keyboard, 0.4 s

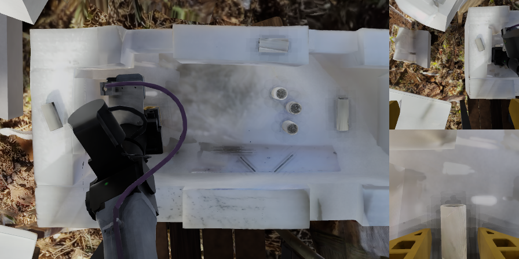R -130 852 -56, -2 91 41, 100 0 5, 36. L -313 480 -167, -2 88 48, 100 1 1, 93. Camera 869, -3 99 -10, 100 3 0

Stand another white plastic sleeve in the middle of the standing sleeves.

R> f2
